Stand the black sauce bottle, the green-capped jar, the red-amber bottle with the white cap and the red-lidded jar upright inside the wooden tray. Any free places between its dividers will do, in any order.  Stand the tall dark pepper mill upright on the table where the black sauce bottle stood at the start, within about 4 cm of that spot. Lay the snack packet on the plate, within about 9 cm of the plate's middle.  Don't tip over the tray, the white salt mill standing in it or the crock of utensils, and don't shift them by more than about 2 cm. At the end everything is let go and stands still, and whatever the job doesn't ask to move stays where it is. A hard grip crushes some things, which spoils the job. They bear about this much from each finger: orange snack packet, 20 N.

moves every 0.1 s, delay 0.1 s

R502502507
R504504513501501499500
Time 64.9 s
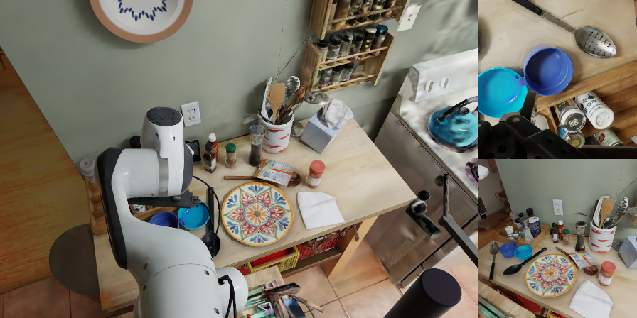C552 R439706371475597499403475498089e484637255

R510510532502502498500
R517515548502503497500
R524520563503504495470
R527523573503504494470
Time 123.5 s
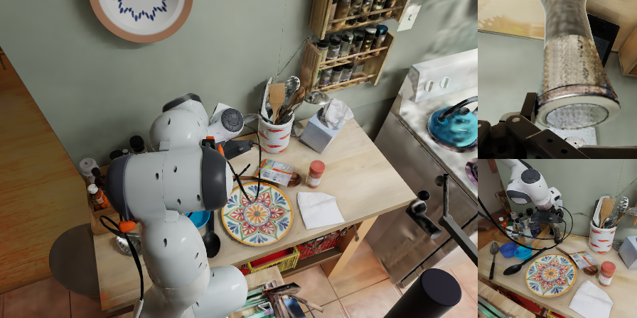C552 R469740459470581550413499451089e468625334

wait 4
R505494498
R509489496
R518479492
R524469488500501501500
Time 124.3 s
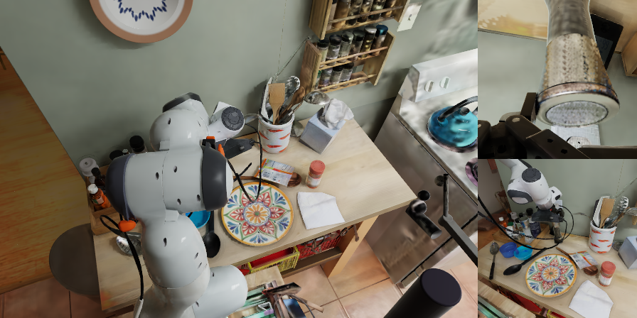C552 R471739460472582550413500451089e469624333

R539465482499505501500
R551465476497508502500
R563476470495512502500
R569487468493514502500
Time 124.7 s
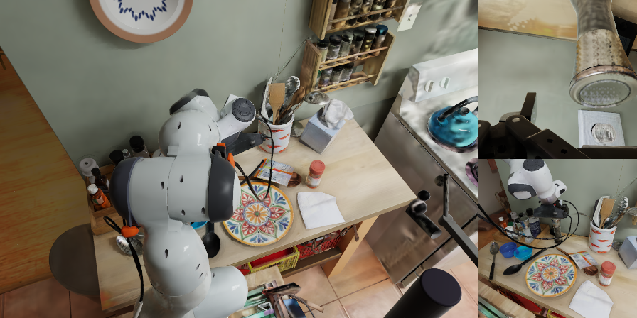C552 R485730458476583550410500457089e472622328

R571498469492516501500
R570506471491518501500
R569512474490519501500
R569515477490520501500
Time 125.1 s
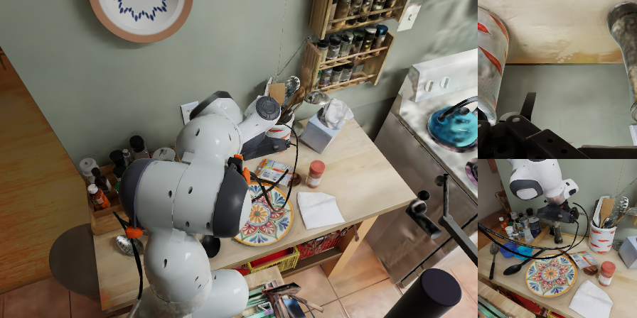C552 R508729450485587546403497475089e476622325

R570518480489521500500
R572519484488522500500
R573519487488522500500
R574520489488523500500
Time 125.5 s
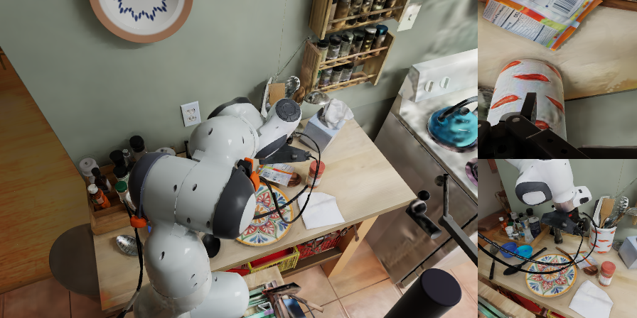C552 R529734443494592538400495497089e479623329

R575520489488522499500
R576520489488522499500
R576518489489520499500
R577516489490519499500
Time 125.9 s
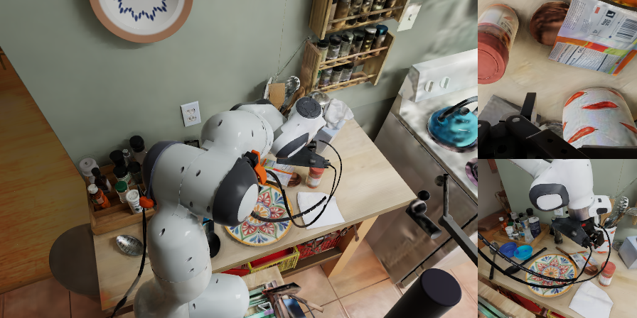C552 R551739438503596528402497520089e481627338

R567512490492515500500
R557508492493512500500
R536507497496507500500
R520507502498504501500
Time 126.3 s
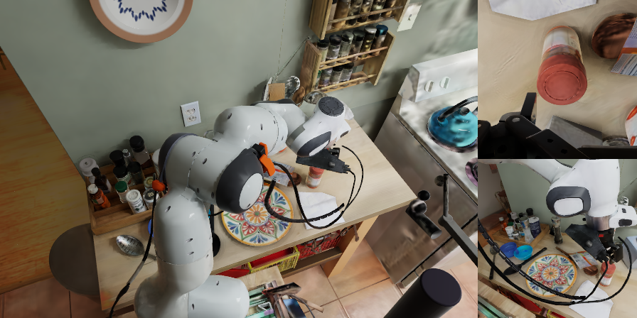C552 R570742433508598520406500534089e484631346

R507506504
R501504504
R500502504
R499501503
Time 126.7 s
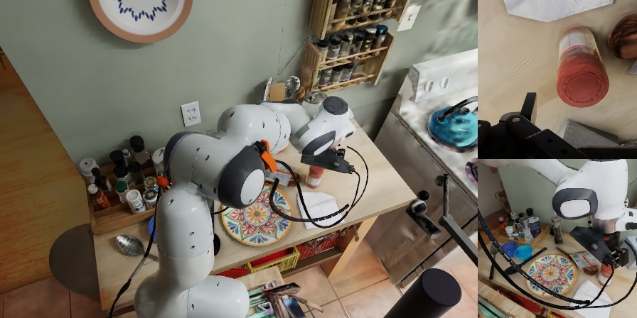C552 R572744434508598519406501535089e485633348

R499500503
R499500503
R499500503
R499500503
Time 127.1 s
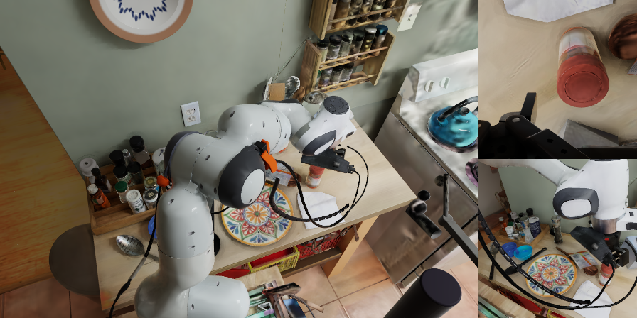C552 R572744434508598519406501535089e486633348

R499501503
R499501502
hold
hold
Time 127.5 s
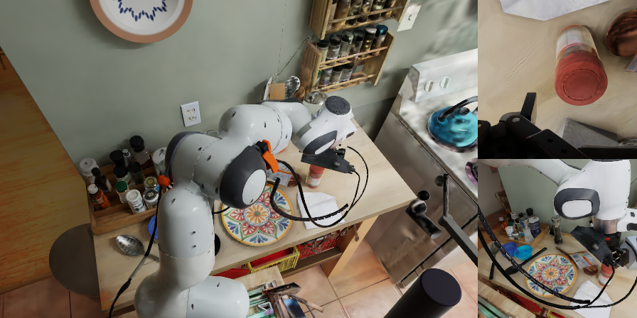C552 R571744434507598520407499536089e486633349

hold
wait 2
R501505501
R502511503
R503524506
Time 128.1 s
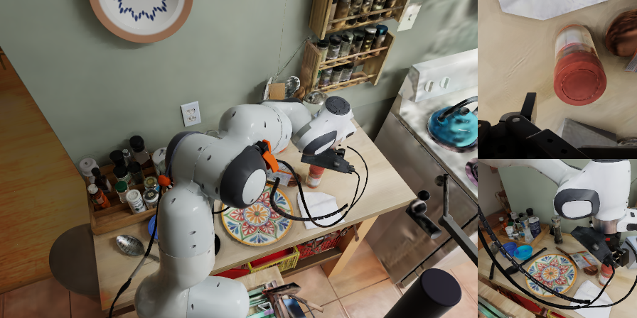C552 R571744435506598520406499535089e487634350

R505535508
R507539509
R509538510500500497500
R510529509500500496500
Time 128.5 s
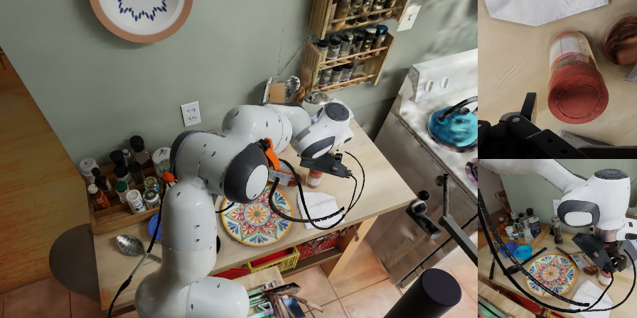C552 R571754436504598519406497535089e488638354

R509520508501500496500
R508510507501500496500
R507503505502500497500
R506499504502500497500
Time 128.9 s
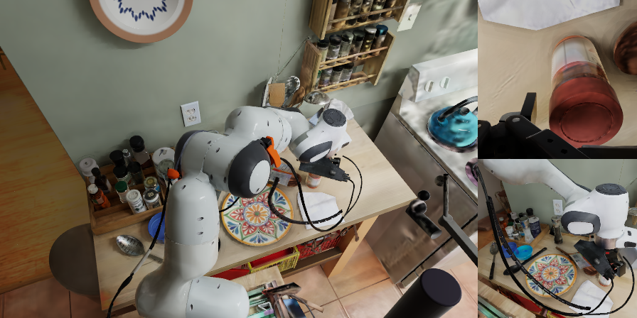C552 R571760437504598518406498535089e489641357

R506498503502500497500
R505498502502500497460
R505499502501500497460
R503500502501500498460
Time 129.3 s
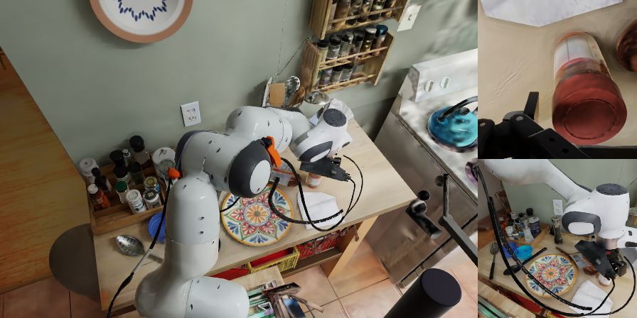C552 R572760438505598519406498535076e489641358

R502501500501500498467
R501501499500500499477
R500501498500500499486
R499502498500500500487
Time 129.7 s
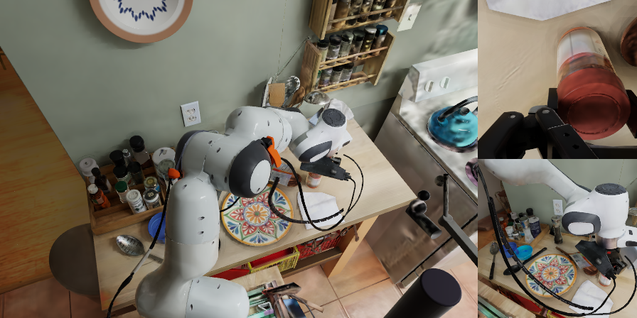C552 R573759438507598520406499535056e489641358

R499502498500500500487
R499502498500500500487
R499502498
R499502497
R499502497
R499502497
R499502497
R499502498
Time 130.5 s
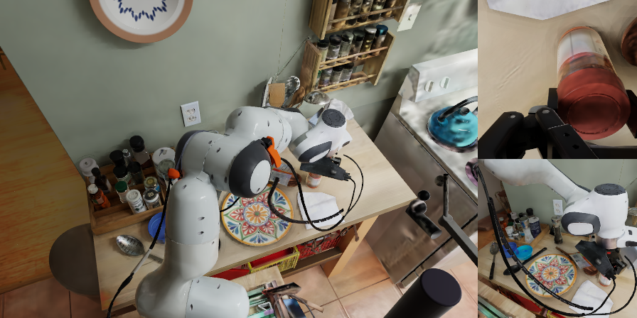C552 R573759439507598520406500535056e489641358

R499502498
R499502498
R499494498
R499487498
R496474499
R493461500
R478447505499498500490
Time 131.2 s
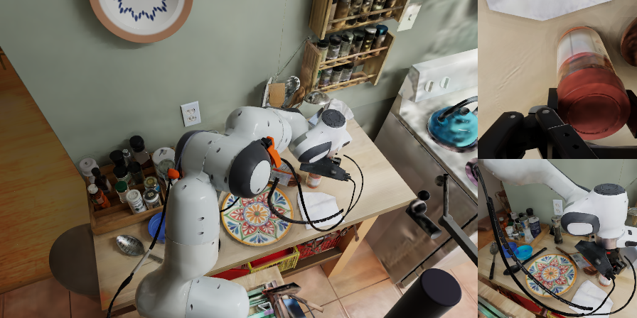C552 R573758438508598520406500534056e488640356

R461437510499497501490
R443434513499495502490
R433435513499495502490
R429439510498495502490
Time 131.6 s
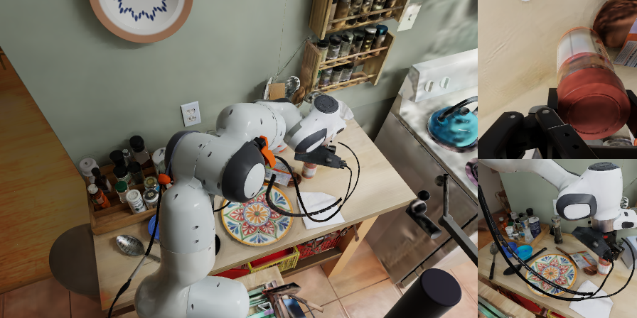C552 R562744444507597522404501528056e484634350

R429443507498495502490
R430446504498494502490
R431448503498494502490
R431450501498494501490
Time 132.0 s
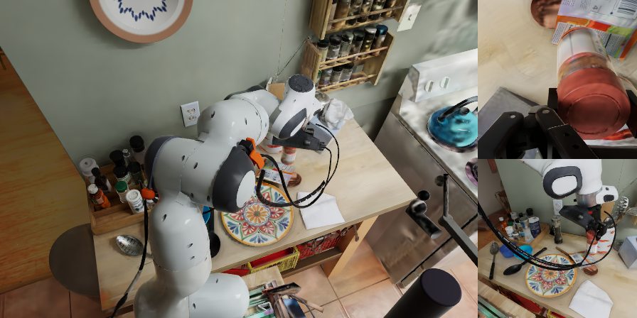C552 R541731450505597522402500520056e479628340

R430452501498495501490
R428454500498495501490
R428456499497495501490
R428458497497494501490
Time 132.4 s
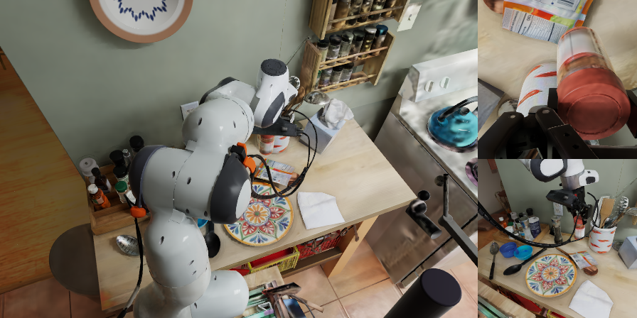C552 R519721453502597523401500511056e476624332

R429459495497494500490
R430462493498495500490
R431464491498495499490
R431466489498495499490
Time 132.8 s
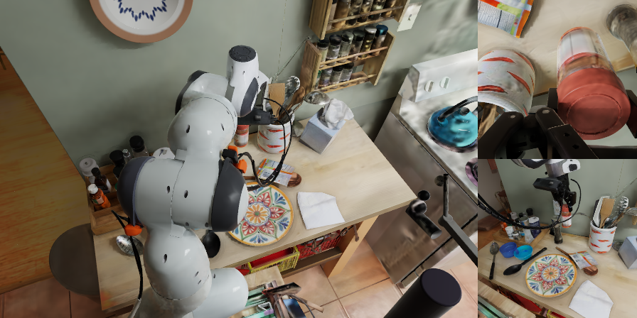C552 R496712455499597523400499502056e474622326

R431468487497496499490
R431471485497496499490
R432473483498496498490
R433476481498496498490
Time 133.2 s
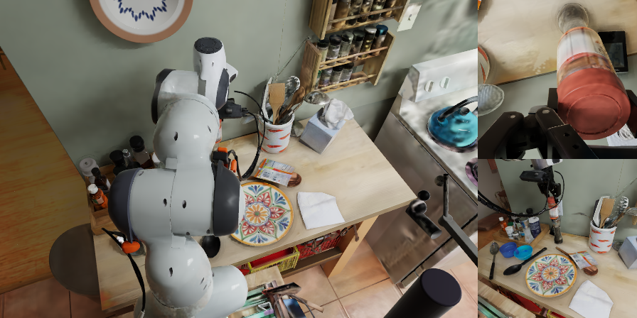C552 R472707454496597522400498493056e473621321

R434478478498497498490
R435480475498497498490
R436482473498497498490
R437486469498497498490
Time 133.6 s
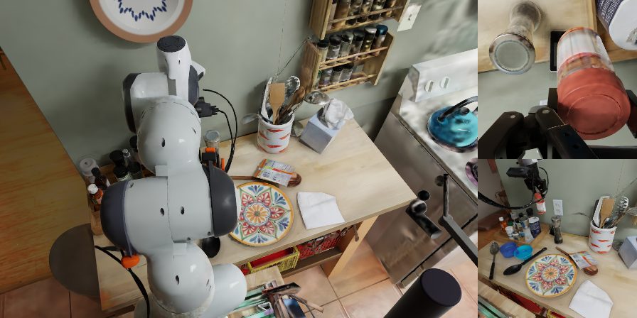C552 R449704449494597522401498485056e471620318

R438489467498498497490
R440493463498498497490
R442495461498498497490
R445499459499498497490
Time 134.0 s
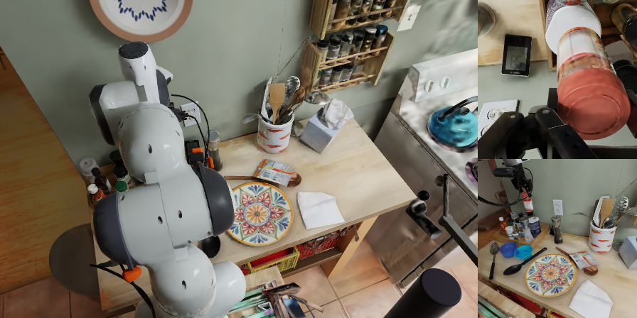C552 R426704440493598520402497478056e469620315

R447501457499499497490
R450505455500499498490
R451508455501499498490
R454513455502499498490
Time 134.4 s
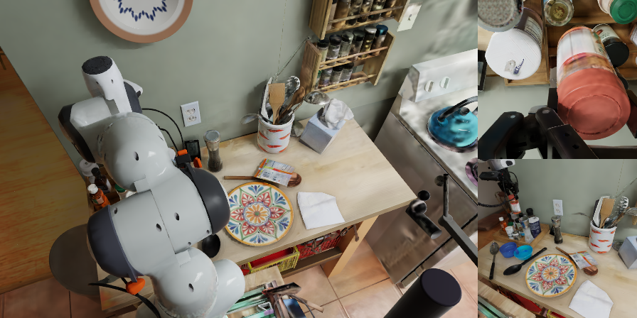C552 R407709427493598518404498472056e468619312

R457517455503500498490
R461523454503500499490
R464528454503500499490
R471536457502500499490
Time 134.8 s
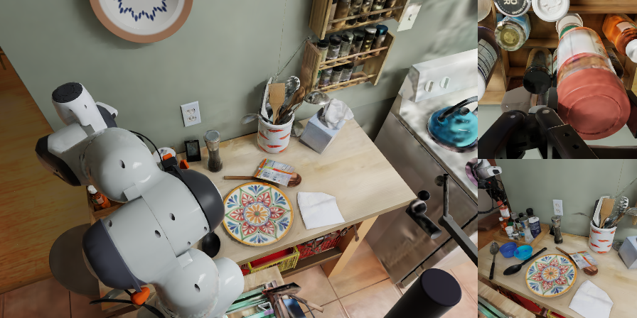C552 R391719412492598517405498468056e466619310

R475541461502500499490
R483548471
R487553481502501500490
R493544493
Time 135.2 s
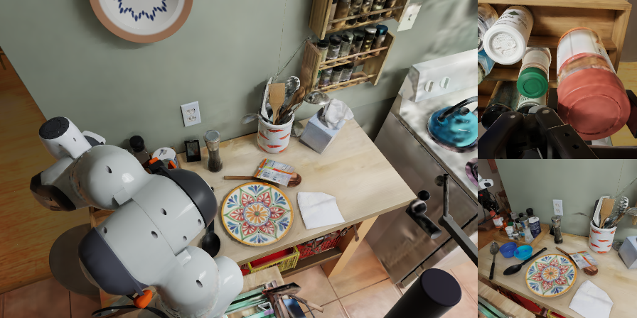C552 R384734399492598517406499465056e464620311

R496534501
R497516506502503499490
R497502508502503499490
R497494509503503499490
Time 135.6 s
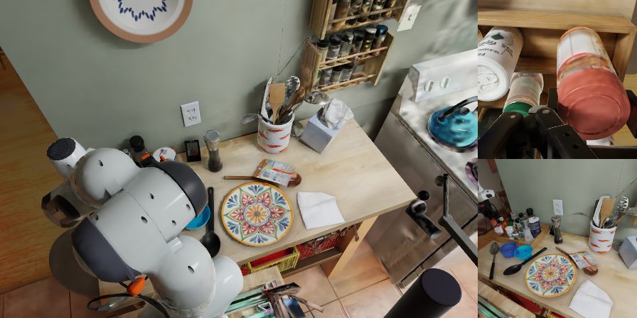C552 R384745397492598517407499464056e460620315

R497490509503503500490
R497490509502503500490
R497490508502503500490
R498491507502503500490
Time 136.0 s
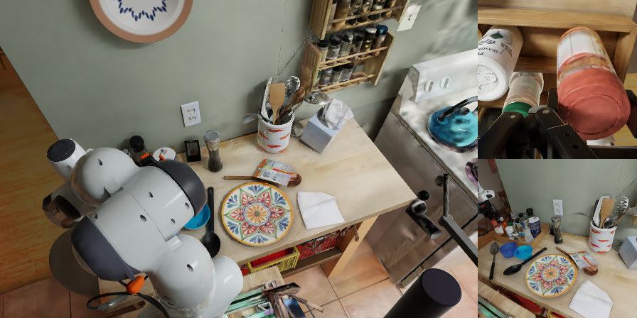C552 R384745398492598518406499465056e460620315

R499492506
R500495503
R501497501
R501499499
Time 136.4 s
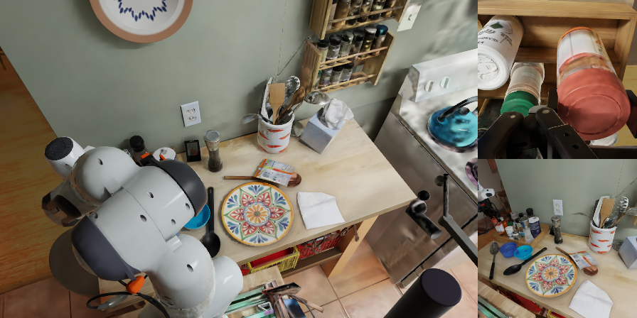C552 R383743400492598520406499467056e460620316

R502500498
R502500497
R502500498
R502500498
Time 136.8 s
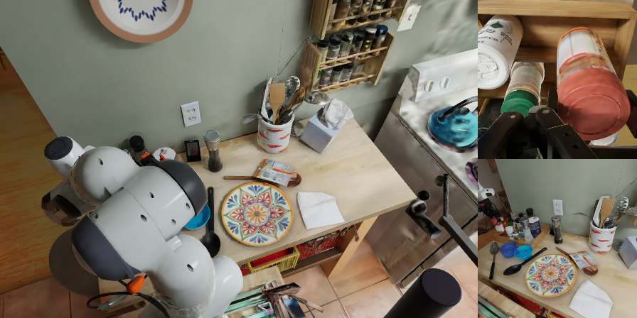C552 R383743400492598520406499467056e460620315

hold
hold
hold
hold
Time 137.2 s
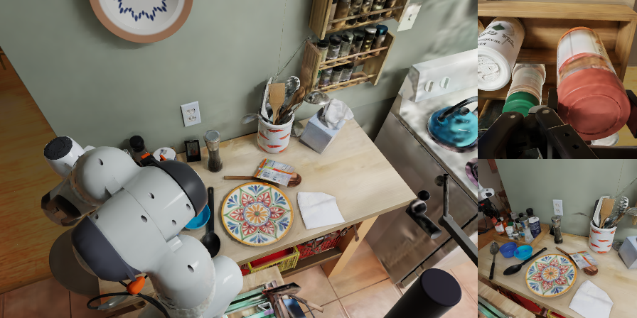C552 R384743400493598520406499467056e460620316

R499504501
R499507502
R499512502
R499517502
R498528502
R498536502
R496537503
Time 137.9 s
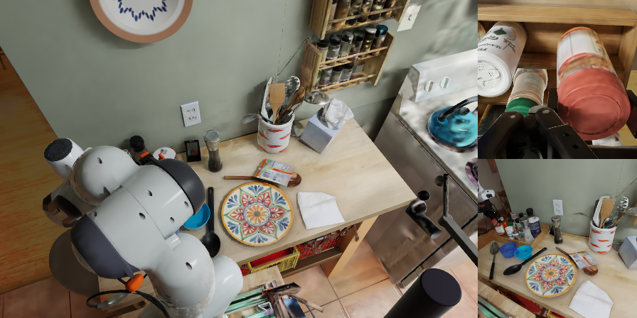C552 R384747399494598519406501467056e459621318

R496535503
R496527504
R496520504
R497513504
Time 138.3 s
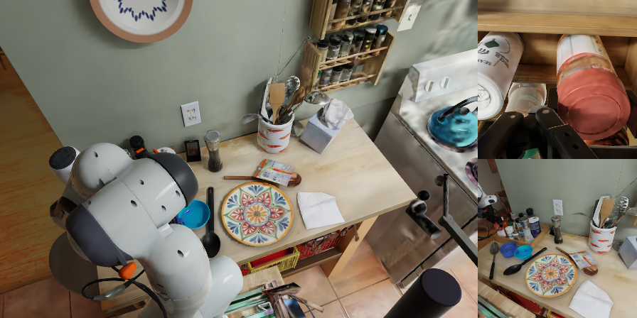C552 R384754399495598518406501467056e456622322

R497509504
R497507503501500503529
R497506503501500503529
R497506503501500502528
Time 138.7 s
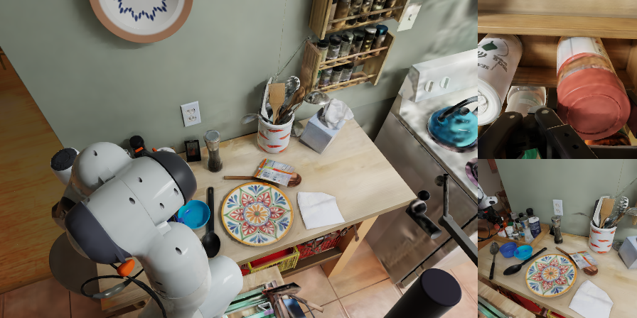C552 R384755399495598518406501467066e455623323

R497507503501500502519
R498507502501500502510
R499507502
R500505500
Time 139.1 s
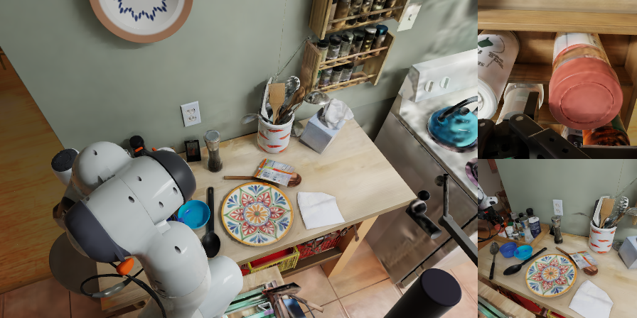C552 R383756400493598520406500467085e455623323

R501502500
R500500499
R500498499
R499498498
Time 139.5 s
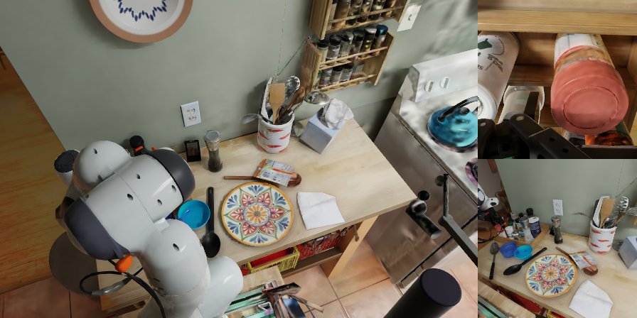C552 R383757400493598519406500467085e454623324

R500498499
hold
hold
hold
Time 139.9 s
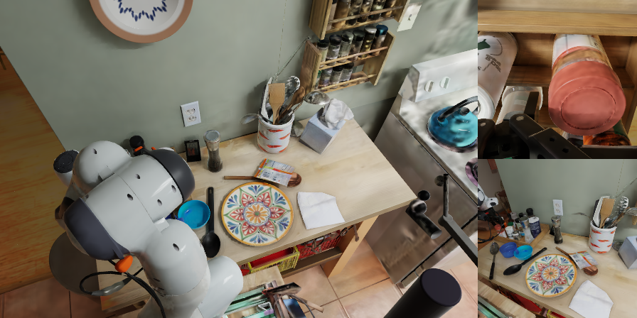C552 R383757400493598520406499467085e454623324

hold
hold
hold
hold
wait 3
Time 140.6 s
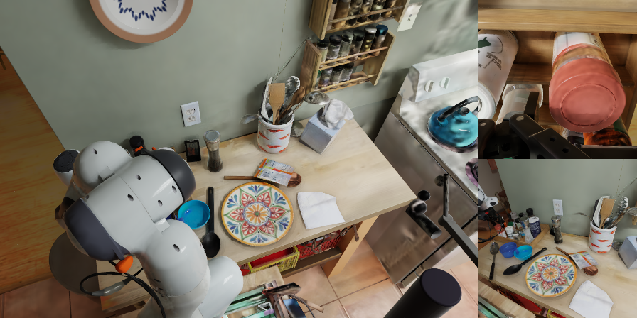C552 R383757400493598520406499467085e455623323

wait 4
R501493498
R501486497
R503474495
R505465494
R512460506498501502500
R518459518497502504500
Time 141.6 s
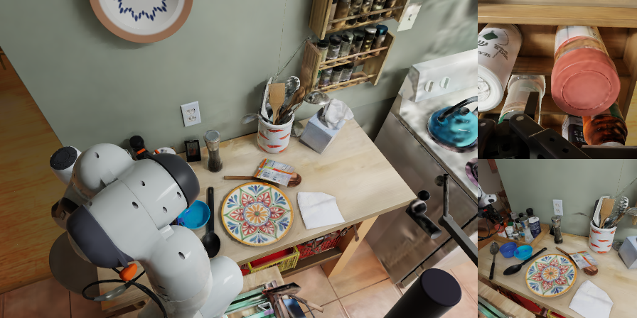C552 R384749400492597521405500468085e458621319

R528460534496503506460
R536462546496504507460
R540465553495505508460
R542467554495506509460
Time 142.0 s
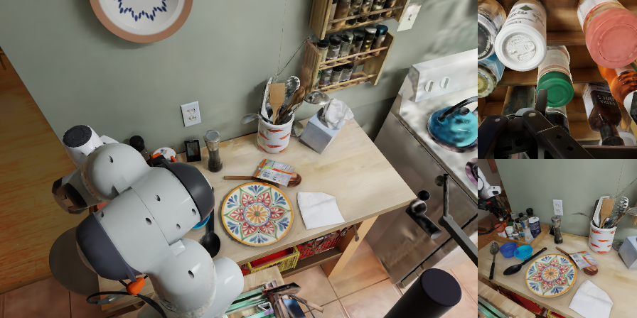C552 R394737412487597521404493473063e464620315

R544470552495506510464
R546473550495506511474
R550476547495506512483
R553478545495506513492
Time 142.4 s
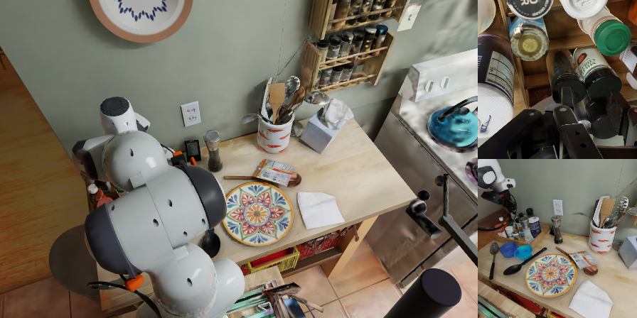C552 R411729427480596519403483482027e467620315

R556482541495507513500
R558484539495507514500
R560488535495507514500
R562491534495507515500
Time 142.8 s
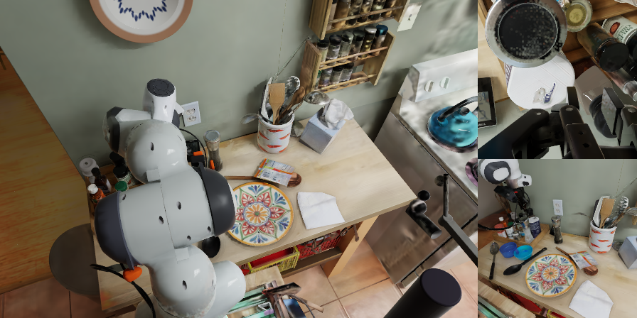C552 R431723437470593518405471492027e471620316

R564496531495507515500
R566500530496508515500
R567504528496508515500
R568506525496508515500
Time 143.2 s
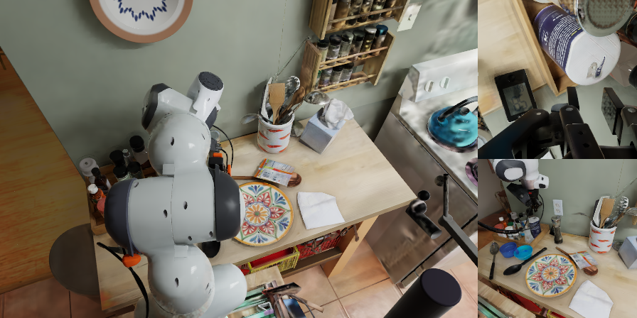C552 R453722442458589518410457503027e473620319

R570508522497508515500
R571510521497508514500
R572513519497508514500
R572515517497508514500
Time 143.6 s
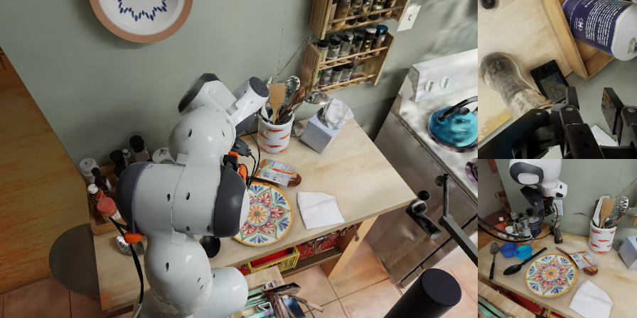C552 R475724443448583520418445514027e476622326

R573518515498508514500
R574520514498508514500
R574522512498508513500
R575523511498508513500
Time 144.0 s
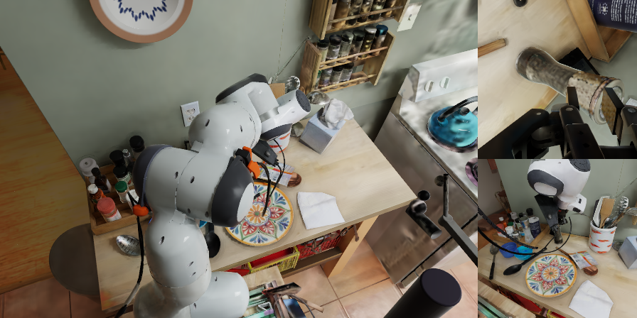C552 R497728442439576523429434524027e480626336

R575525510498508512500
R576527509498507512500
R576529508499506511500
R576531507499506511500
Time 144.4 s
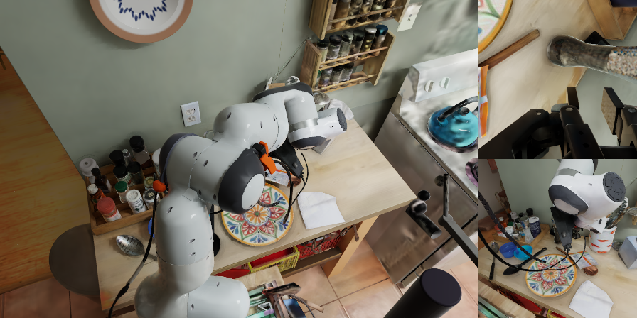C552 R518734440432568527440427533027e488633347

R576533507499506510500
R576535507499505510500
R573536509499504509500
R570537510500503508500
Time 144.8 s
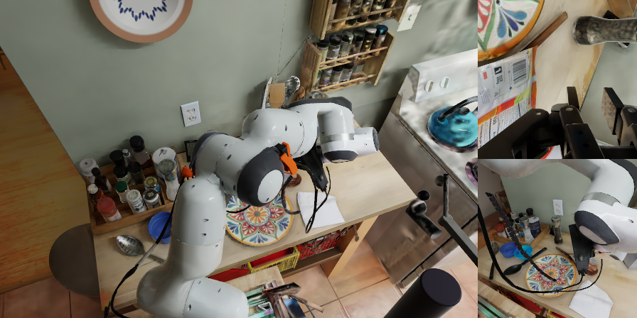C552 R540742436428561532452422540027e500644356

R555533513500501506500
R540529516500500504500
R522520517500499503500
R510511518
